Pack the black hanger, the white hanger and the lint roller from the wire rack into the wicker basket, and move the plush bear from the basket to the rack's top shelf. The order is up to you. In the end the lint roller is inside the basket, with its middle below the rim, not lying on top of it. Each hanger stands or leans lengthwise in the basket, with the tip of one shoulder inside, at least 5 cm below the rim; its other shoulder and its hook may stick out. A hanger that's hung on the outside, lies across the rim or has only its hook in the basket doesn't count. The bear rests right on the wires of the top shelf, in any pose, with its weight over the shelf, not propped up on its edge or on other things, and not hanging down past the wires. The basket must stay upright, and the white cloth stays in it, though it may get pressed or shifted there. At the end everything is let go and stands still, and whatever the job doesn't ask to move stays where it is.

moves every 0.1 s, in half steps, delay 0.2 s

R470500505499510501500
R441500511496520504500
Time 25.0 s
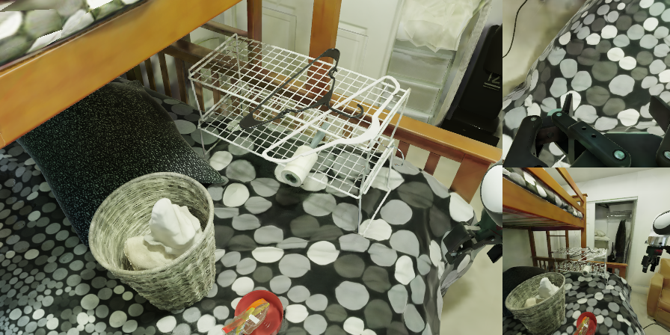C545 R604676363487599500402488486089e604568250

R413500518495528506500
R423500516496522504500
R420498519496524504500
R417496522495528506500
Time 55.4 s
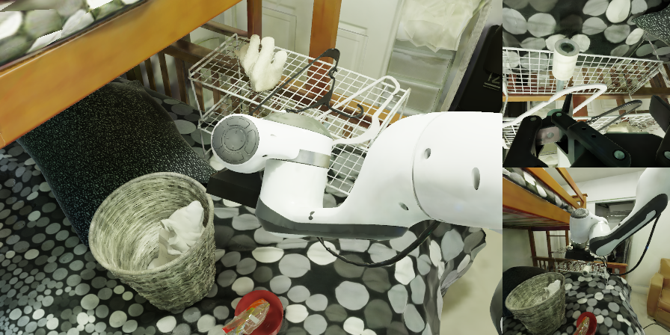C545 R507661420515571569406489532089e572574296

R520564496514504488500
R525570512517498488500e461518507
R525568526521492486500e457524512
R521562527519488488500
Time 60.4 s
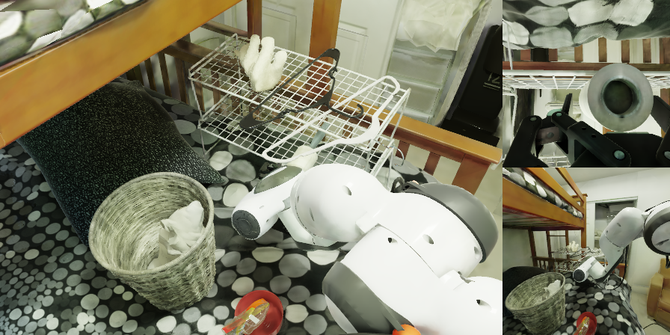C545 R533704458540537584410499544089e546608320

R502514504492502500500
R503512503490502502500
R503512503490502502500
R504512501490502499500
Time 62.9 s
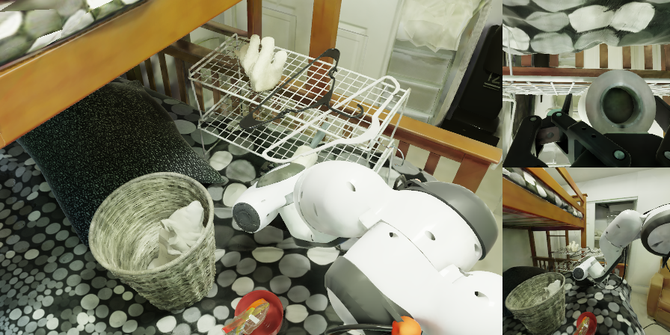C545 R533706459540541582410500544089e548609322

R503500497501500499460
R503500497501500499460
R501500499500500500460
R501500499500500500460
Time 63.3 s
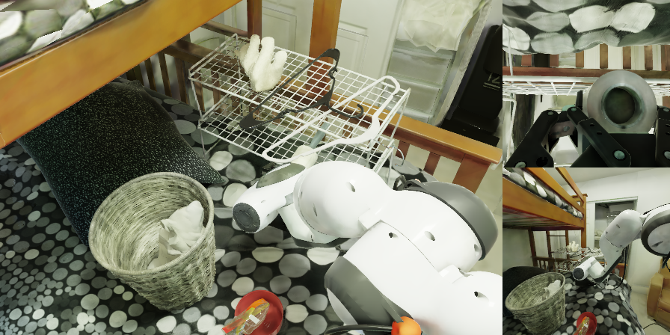C545 R533706459540541582410500544066e548609322

R501500499500500500460
hold
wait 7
R488484481503496500490
R476468461503492500490
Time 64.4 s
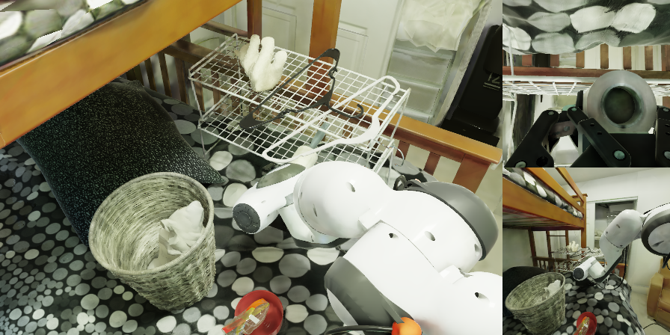C545 R533706459540541582410500544066e547608321

R462464438500490503490
R456464421496488507490
R457468414493488510490
R460474411492488512490
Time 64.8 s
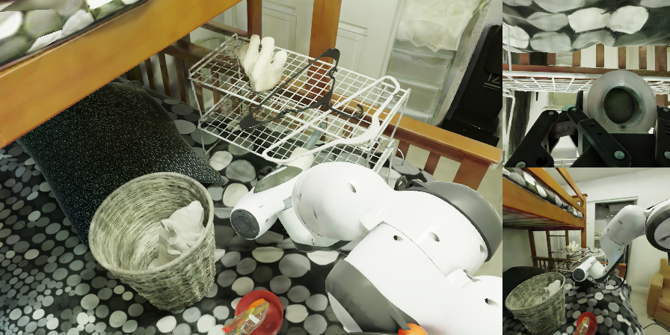C545 R529703452537541583408501540066e547604317

R461478410491488513490
R461480410488486513490
R472484433492490512490
R471482435491490513490
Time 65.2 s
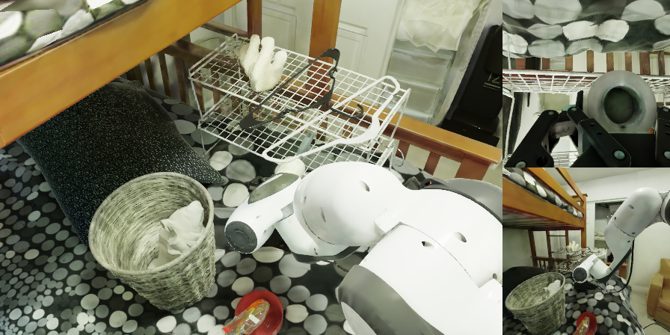C545 R522701439530546583406499534066e549596311

R466480431489490515490
R457478422488490516490
R467478442492492512490
R465468441492494514490
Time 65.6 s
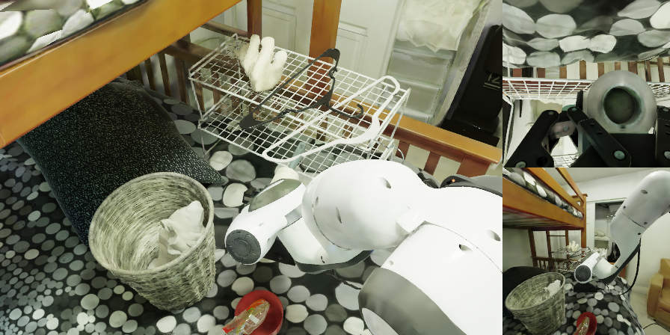C545 R517700429523552582405496530066e552589306

R465462438492496517490
R463456434489496520490
R457436422486502527490
R454418414483508533490
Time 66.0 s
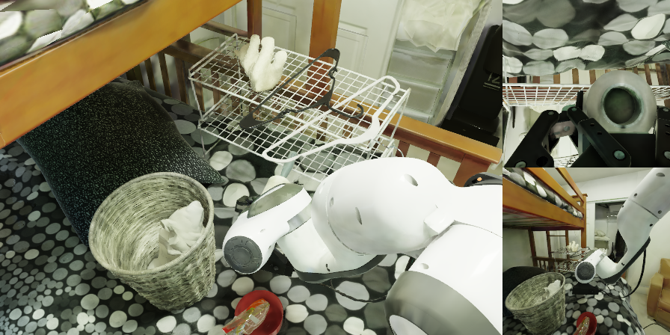C545 R512697419517557581404492526066e557583301

R453394413482512538490
R455376413479516540490
R460368417479518543490
R463364419479520543490
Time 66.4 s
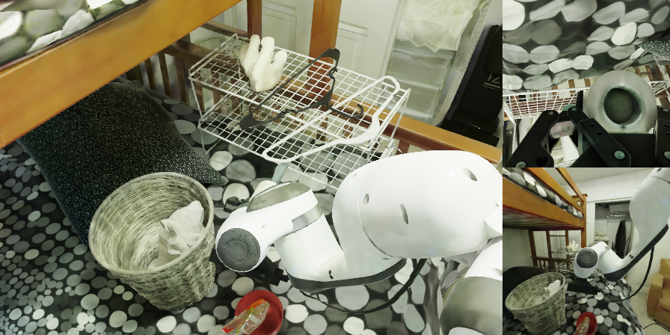C545 R504685407510566575408477532066e567576294

R460370422479522540490
R454376423477522539490
R442388427476522541490
R431396431476520541490
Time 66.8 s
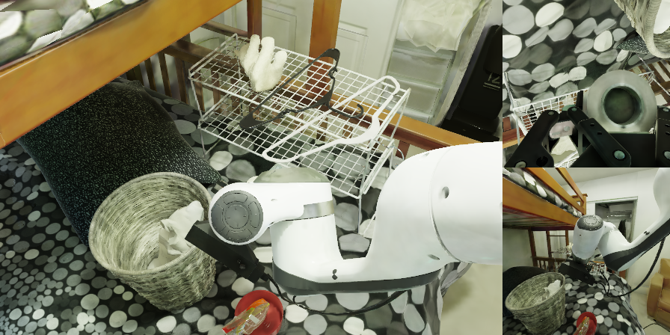C545 R497667395501574567419461544066e579569286

R420406437476520541490
R407410444475520539490
R402422456476518538490
R401432466477516533490
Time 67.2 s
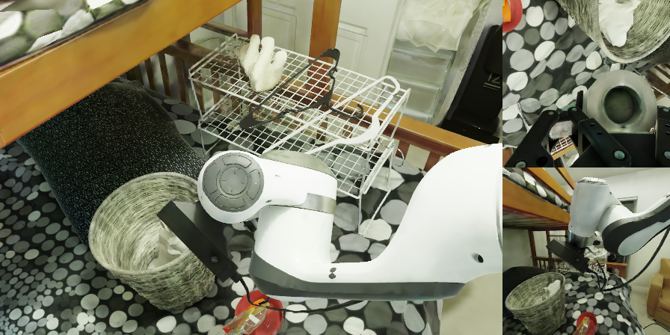C545 R486654382490581557434451557066e585567282

R407444474480514531490
R404452480480514528490
R399456483481514526490
R392460485480514528490
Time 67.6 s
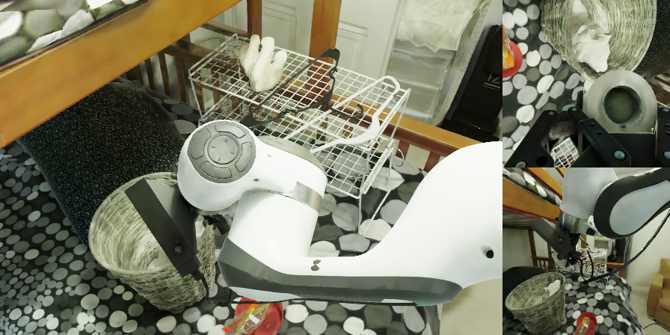C545 R474646374479584549446448566066e585567281

R412470495487512520490
R408472497485514522490
R401470495484514523490
R394468492483514528490
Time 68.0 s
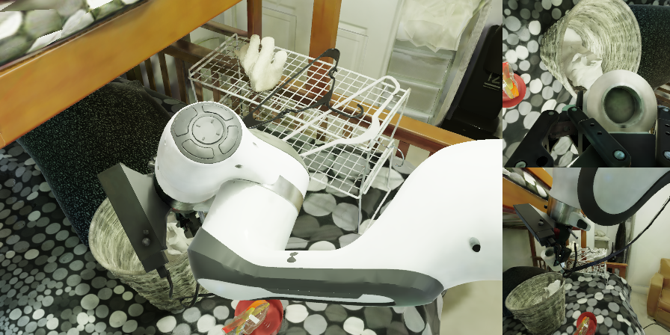C545 R464643370472586543453448572066e582568281

R405470497485512525490
R412472501487512523490
R418474503488512522490
R422474505489512520490
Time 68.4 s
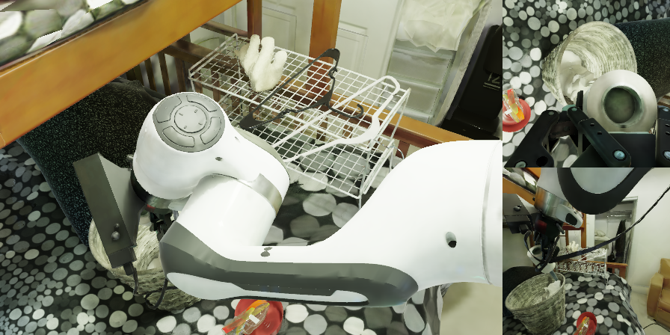C545 R454640366465586538461450577066e578569282

R428476504489510517490
R434478507491510516490
R440480509492508514490
R444482511493508513490
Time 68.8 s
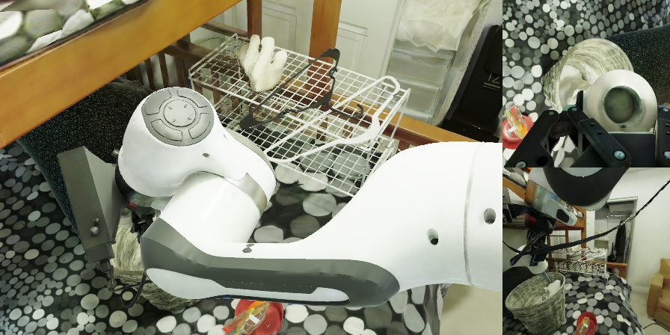C545 R448638364461585535466451580066e575569282

R447482511493508513490
R448482509493508513490
R448482509493508513490
R452484510495508512490
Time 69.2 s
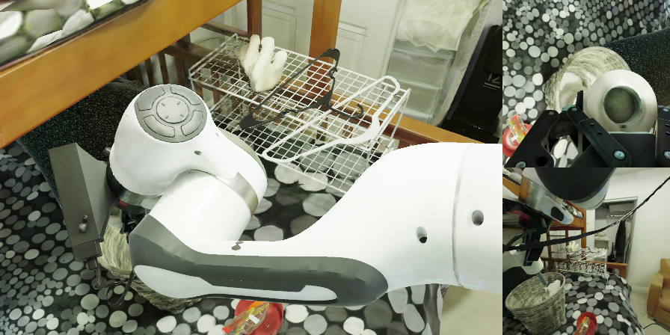C545 R445637363459585534468452582066e574570283

R458484513496508510490
R462486514496506510490
R465486514498506509490
R467486515498506509490
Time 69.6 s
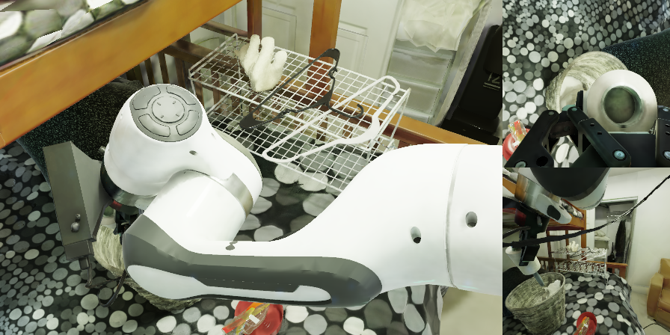C545 R443637362458585534469452582066e573570283

R467488515498506509490
R471488514499504507490
R478490512499504504490
R488492510
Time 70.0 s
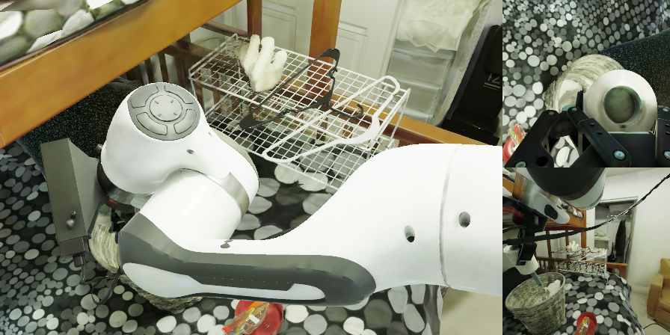C545 R440636363457584533472452583066e571571283

R496494507
R503498503
R507500501
R508500500
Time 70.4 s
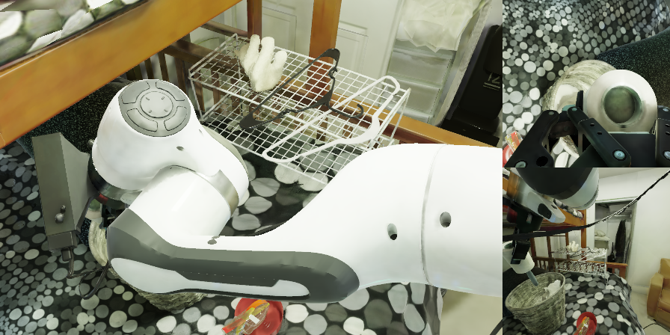C545 R438635364456583534474452584066e569572284

R508500500
R507500498
R507500498
R506500497
R506500497
R506500497
R504500496
R504498496
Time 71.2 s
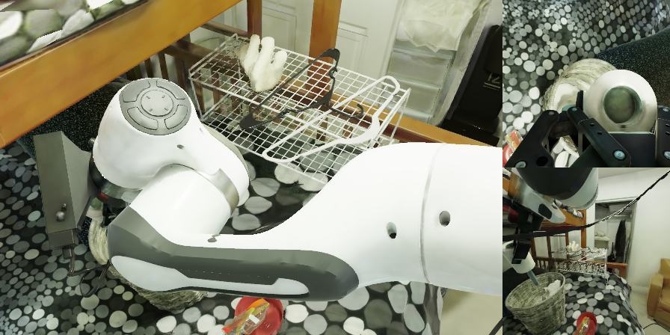C545 R438636364456583534474452584066e569572284

R503498497
R503498497
R503500497
hold
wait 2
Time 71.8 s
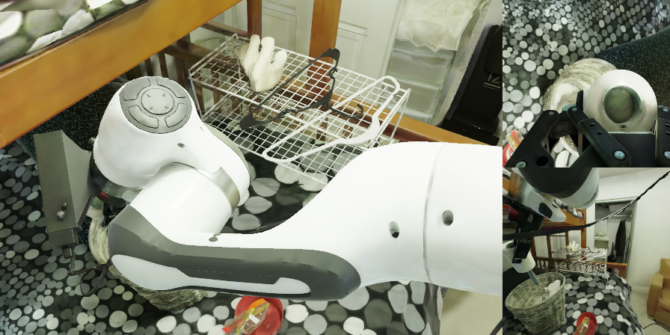C545 R439635364456583534474452584066e569572284

R493530507497500500490
R485558516494500500490
R477578525493500499490
R466592537494500500490
R456596544494498503490
R452594546494498503490
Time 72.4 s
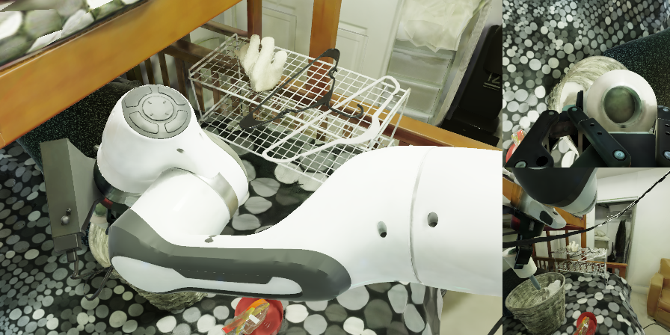C545 R439644365459586531474457586066e566573285

R450590549494498503490
R447586552494500503490
R447582552494500503490
R451584556494500503490
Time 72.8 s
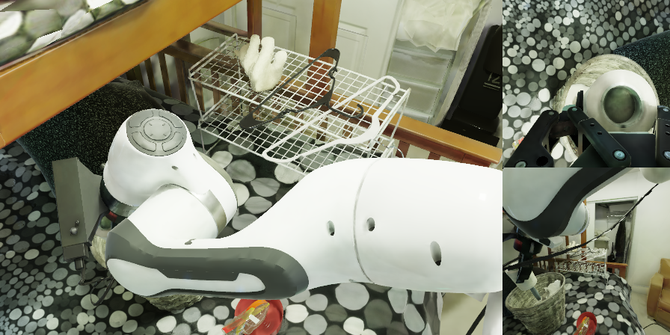C545 R436658369459587526474461588066e559578289

R454584561492500503490
R459584563492500503490
R462584568490500502490
R466584569489500500490
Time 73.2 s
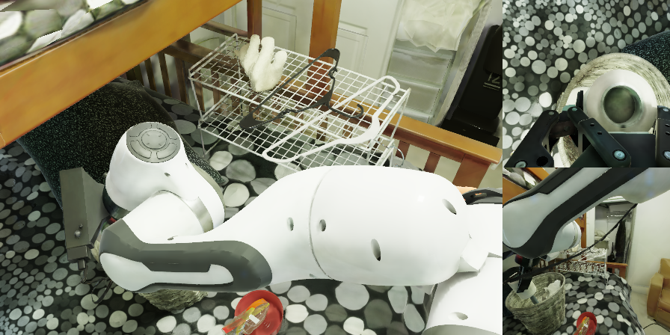C545 R433670375460589522475466591066e552584295

R470584568486500501490
R472586566484500499490
R473588565483500501490
R474578558483500501490
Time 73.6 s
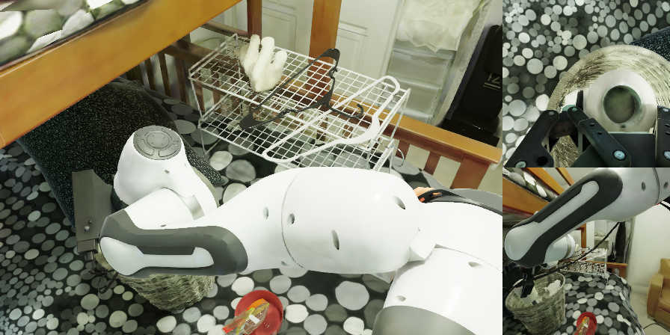C545 R432682382462591516476473593066e547591302

R471574546483500501490
R469568537486500501490
R467560527487500502490
R470546521490500502490
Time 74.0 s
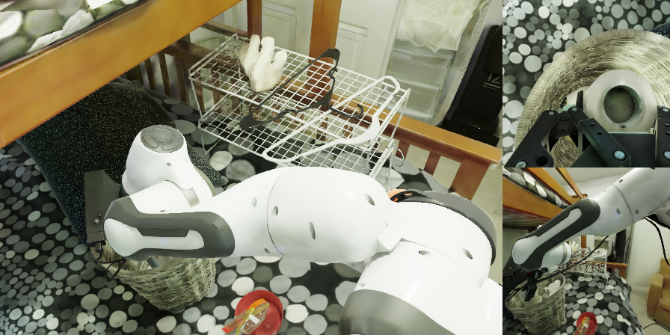C545 R432693388463593509477482595065e544600309

R471540517490500502490
R475536515493500502490
R476532514493502502490
R479532514493502502490
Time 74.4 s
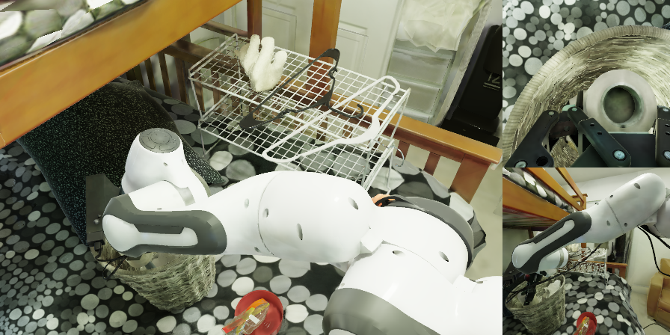C545 R430698388464593505477486596065e541605312

R481532512493502502490
R481532512493502502490
R481532512493504502490
R483526512493504502490
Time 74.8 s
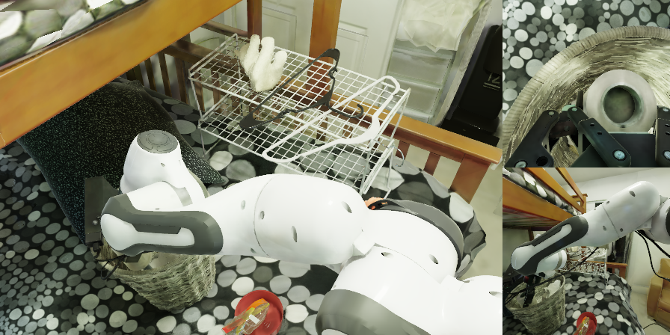C545 R429701388465593502477489597065e540608313

R485522513496504502490
R488516513
R488514513
R489512512
